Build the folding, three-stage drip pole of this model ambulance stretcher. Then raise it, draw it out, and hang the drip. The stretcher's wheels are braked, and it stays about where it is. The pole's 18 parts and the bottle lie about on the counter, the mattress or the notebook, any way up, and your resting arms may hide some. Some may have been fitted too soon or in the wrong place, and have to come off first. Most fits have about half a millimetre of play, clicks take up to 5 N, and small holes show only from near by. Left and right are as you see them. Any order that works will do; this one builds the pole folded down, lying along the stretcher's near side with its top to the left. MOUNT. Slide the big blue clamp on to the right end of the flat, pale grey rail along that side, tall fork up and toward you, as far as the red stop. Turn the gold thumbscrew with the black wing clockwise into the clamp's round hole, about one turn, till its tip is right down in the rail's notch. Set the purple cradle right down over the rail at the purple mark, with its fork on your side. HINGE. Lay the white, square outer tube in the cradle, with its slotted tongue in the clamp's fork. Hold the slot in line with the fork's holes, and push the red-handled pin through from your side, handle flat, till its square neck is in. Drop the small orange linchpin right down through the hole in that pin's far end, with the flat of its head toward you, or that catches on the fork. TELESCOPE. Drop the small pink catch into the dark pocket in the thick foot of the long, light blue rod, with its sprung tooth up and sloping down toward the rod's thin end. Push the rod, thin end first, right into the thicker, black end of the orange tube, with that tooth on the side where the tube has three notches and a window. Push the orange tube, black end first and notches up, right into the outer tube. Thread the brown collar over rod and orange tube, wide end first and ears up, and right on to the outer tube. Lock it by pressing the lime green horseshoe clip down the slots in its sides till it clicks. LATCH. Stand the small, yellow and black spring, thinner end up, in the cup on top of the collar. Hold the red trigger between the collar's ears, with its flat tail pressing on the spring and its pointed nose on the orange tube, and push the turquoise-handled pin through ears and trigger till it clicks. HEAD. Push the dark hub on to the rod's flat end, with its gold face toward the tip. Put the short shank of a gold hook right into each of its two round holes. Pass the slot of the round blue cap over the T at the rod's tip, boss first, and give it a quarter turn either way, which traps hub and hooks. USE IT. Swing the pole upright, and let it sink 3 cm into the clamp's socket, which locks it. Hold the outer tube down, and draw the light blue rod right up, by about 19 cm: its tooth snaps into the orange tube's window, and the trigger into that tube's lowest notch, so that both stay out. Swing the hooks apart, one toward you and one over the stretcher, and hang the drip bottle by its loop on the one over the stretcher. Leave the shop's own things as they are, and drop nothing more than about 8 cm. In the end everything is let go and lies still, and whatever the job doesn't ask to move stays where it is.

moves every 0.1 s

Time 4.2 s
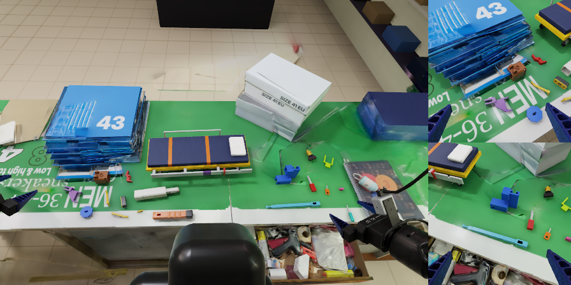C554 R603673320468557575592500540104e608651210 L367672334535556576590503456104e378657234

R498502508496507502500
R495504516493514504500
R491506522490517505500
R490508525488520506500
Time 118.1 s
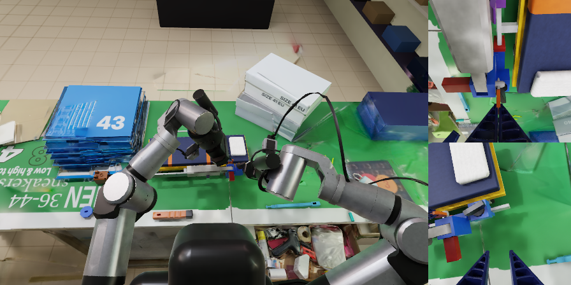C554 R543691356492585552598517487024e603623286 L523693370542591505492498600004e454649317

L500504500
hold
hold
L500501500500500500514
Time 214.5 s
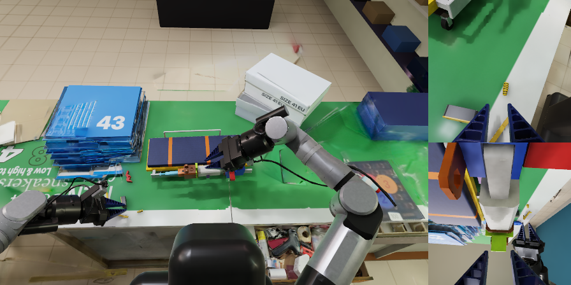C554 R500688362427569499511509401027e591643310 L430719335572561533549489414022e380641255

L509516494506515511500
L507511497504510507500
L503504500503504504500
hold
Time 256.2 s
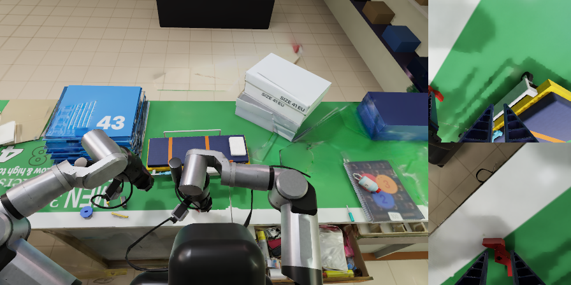C554 R494728339498600497422500563026e556654323 L452704353518596520435496576013e395636288

R500505500
R500505500
R500505500
R500503500500500499474
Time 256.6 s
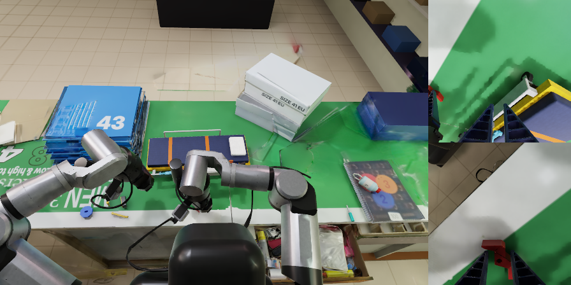C554 R494730340498600497422500563020e556654323 L452704353518596520435496576013e395636288

R500502500500500499474
R500501500500500500487
R500500500500500500489
R500500500500500500489
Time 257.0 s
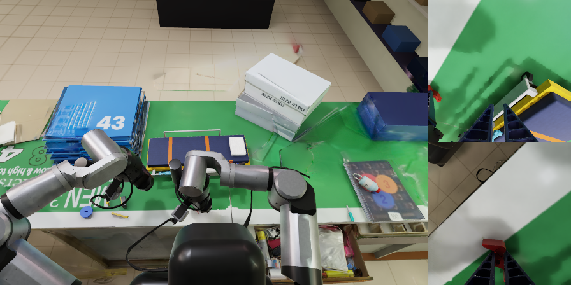C554 R494730340498600497422501563012e556655323 L452704353518596520435496576013e395636288

R500500500500500500490
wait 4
R500489500 L490494498498497495500
R500478500 L479489495496495491500
R498468500502499505490 L467480493492489484500
R497466499503498509490 L464473489489486478500
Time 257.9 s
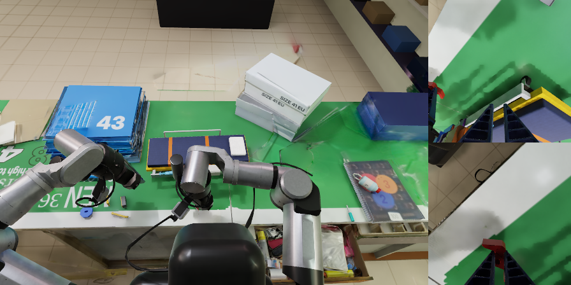C554 R494721339495600498422497562012e559650322 L444697350534593514429516568013e389637281

R496454497505497516490 L473472491489484475505
R494444495507496520490 L489474490489484474505
R495443495508495520490 L513478489488484474508
R495448493507495519490e535503491 L529480490488484474505
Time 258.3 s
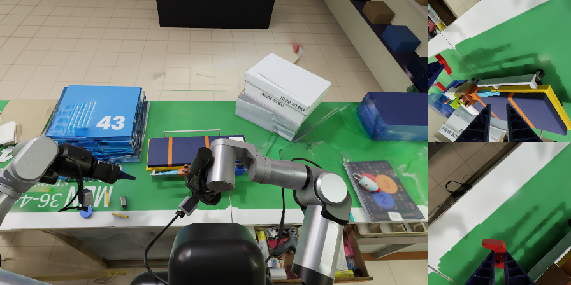C554 R492702338471596505423474558012e573645318 L442687347561578512427549548019e385639272

R497456495505496516490e527509493 L549487489489487476506
R497463496504497513490 L559491490489488478500
R497472497504497510490 L563496489490491481500
R498480498503498507490 L559498491492492484500
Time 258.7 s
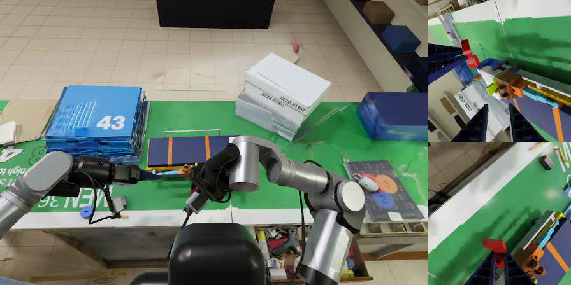C554 R491687337453588510427455552012e582646316 L464681344581556516442577527024e383640269

R499490498501499504490e503507501 L550500492494494489500
R499496499e499509503 L543501492495496492500
L531500494497498494500
L523501494497499495500e500507507
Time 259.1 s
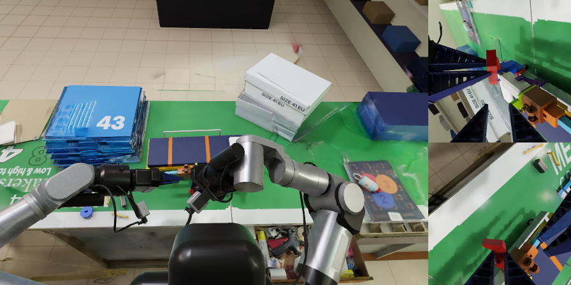C554 R491684337450586510428452551012e583648316 L482681343587545519452586516024e384641272

L512501497498499497500e499506504
L505501497
hold
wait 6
L507503501
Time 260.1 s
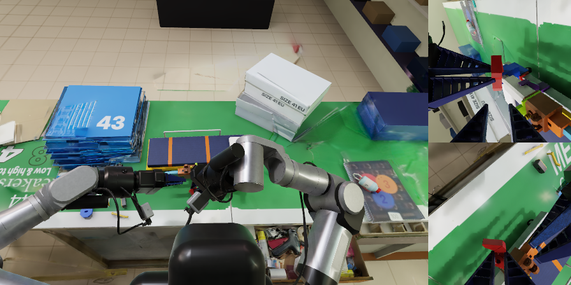C554 R491684337450586510428452551012e583649316 L485681342588544519453587515024e384642273

L512505502
L512506501
L508504501499501501500
L507504501
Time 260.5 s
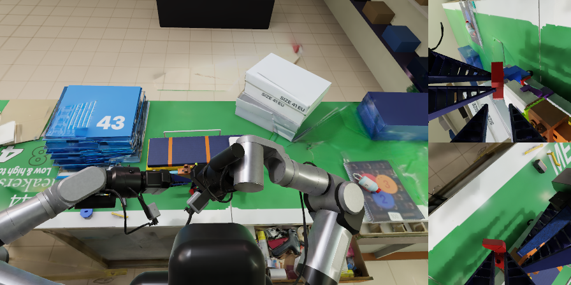C554 R491684337450586510428452551012e583649316 L489683342588544518453587515024e385643276

L506503502
L505503502
L505502502
L505503501
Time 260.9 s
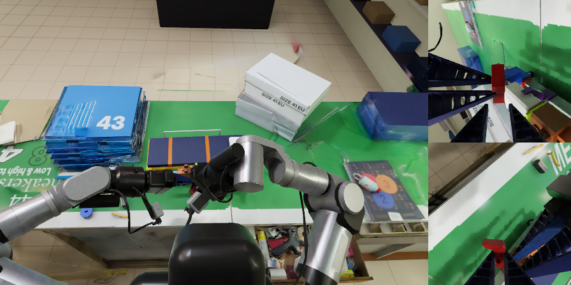C554 R491684337450586510428452551012e583649316 L491684343588544518453587515024e386643278

L505503501
L503502500500500500475
L501501499500500500475
L500501500500500500488
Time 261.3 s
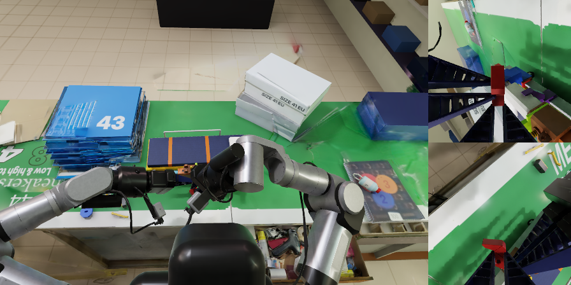C554 R491684337450586510428453551012e583649316 L492684343588544519453587515011e386643279

L500501499500500500490
L500500499500500500490
L500500499500500500490
hold
L500501500
L501500500
L500500500
R500500500500500500514
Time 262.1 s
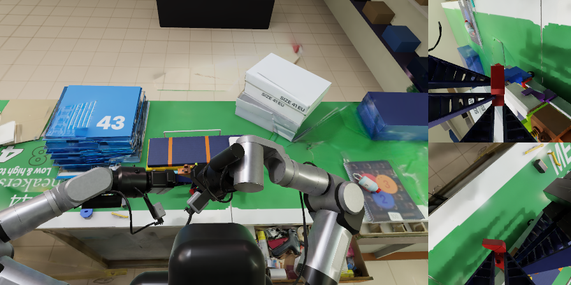C554 R491684337450586510428452551012e583649316 L492684343588544519453587515011e386643279

R500500500500500500509
R501500500500500500506
hold
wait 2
R503495500
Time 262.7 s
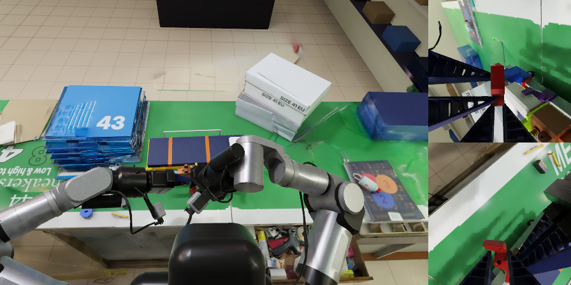C554 R491684336450586510428452551020e583648316 L492684343588544519453587515011e386643279

R506490499
R508487499
R506490499
R506490499e498501501
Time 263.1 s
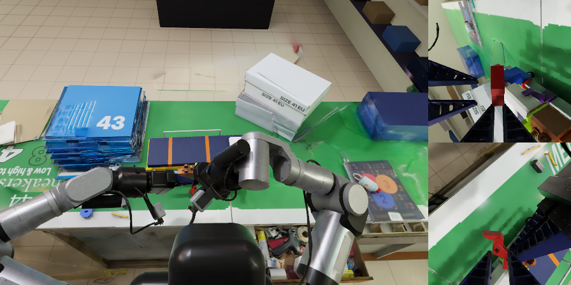C554 R493680336450586510428452551020e584647315 L492684343588544519453587515011e386643279

R507489498e498501501
R507488498
R506491498
R503495500
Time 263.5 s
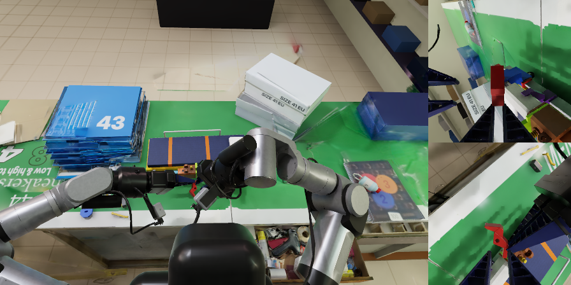C554 R495676336450586510428452551020e585647315 L492684343588544519453587515011e386643279

hold
hold
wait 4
R513504499498506499500 L500496504506506503490
R525508499497512499500 L499493507512511507490
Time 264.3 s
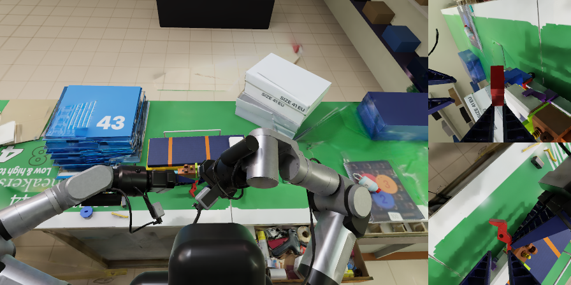C554 R497676335451586511430453554020e586646314 L492685343588545517452586519011e386643280

R543513499495520500500 L498488513518516510490
R554517498493525500500 L497487515521519511490
R562520498492529499500 L497488518522519511490
R563521497492530500500 L497491518522519511490
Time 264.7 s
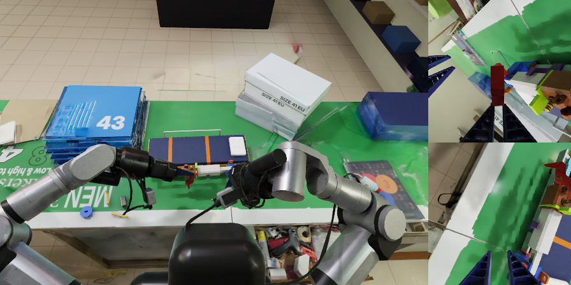C554 R518682335456588519453460579020e602647303 L491681348583555509450567555011e391643288

R564521497492529500500 L497494517522519511490
R564521497492530499500e533498451 L497496517522519512490
R564521497491530499500e526492449 L497498516521519512490
R564520496491530500500 L497499516522520511490
